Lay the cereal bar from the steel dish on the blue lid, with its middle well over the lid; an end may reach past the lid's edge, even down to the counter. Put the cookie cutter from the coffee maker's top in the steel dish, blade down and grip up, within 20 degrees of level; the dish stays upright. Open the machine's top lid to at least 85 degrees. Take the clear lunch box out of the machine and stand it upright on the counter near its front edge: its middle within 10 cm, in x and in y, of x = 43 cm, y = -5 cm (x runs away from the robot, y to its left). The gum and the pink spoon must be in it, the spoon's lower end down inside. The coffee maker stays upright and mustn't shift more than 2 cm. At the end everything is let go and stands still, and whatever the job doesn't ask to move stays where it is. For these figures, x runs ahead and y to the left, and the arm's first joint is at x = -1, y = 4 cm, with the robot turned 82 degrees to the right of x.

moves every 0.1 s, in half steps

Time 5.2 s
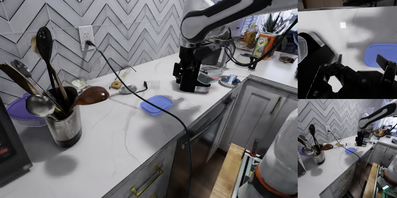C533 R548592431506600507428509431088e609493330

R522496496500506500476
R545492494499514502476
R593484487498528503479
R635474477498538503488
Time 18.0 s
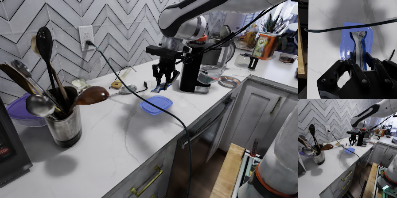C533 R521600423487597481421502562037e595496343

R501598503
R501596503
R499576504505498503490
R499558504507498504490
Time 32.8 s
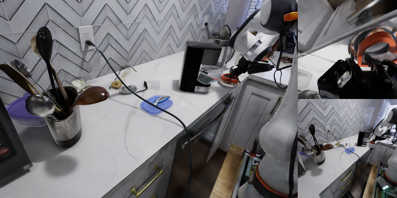C533 R642611496494590544404507472035e604505371

hold
hold
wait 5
R501482491
R502464482
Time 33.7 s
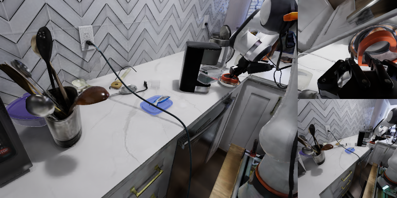C533 R642611497494590544404507472035e604505370

R502432475
R502406465
R483380443503490509500
R462366424509478518500
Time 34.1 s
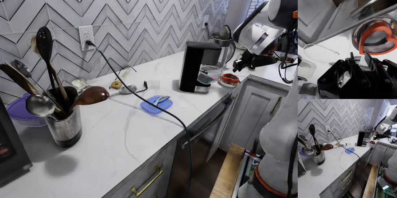C533 R643598496494588547405509470035e606502363

R441378394517462528500
R429398369523446534500
R417414358528438540500
R412424357533434541500
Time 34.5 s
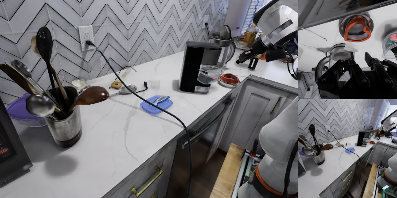C533 R636582484469579553415501448035e612496346

R400428373534434542465
R390432391534434542465
R384438418534438539468
R381446440531440537478
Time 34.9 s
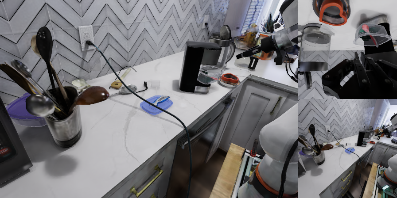C533 R622570471438560550436499423009e618494334

R398464461523452530487
R419478477516462523500
R451490487508478513500
R474500492503488507500
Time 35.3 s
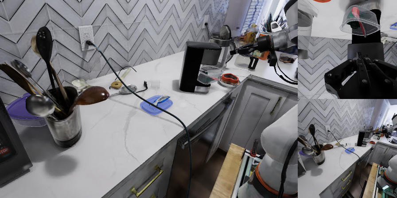C533 R611565468424548544451502413000e619494334

R488504492498492503500
R492504490497494505500
R495504489495496504500
R497506491495496504500
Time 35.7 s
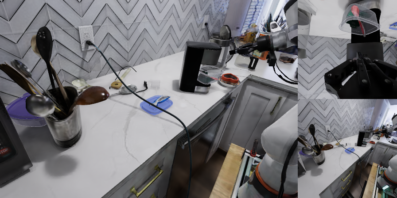C533 R610565468423547543452502412000e618494335

R496506492
R496504495
R497504498
R498502499
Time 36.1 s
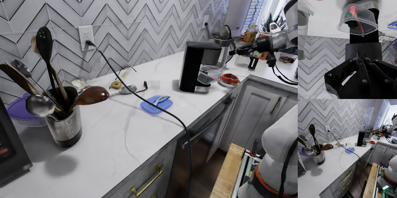C533 R610566467422547541453501411000e619494335

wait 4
R486500500
R468502501
R452502504498502499500
R439502505
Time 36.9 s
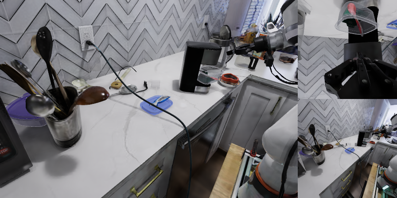C533 R607566468421547540455500411000e618494336

R441498506500506500500
R444490501502508501500
R463478497503510502500
R477466494503510502500
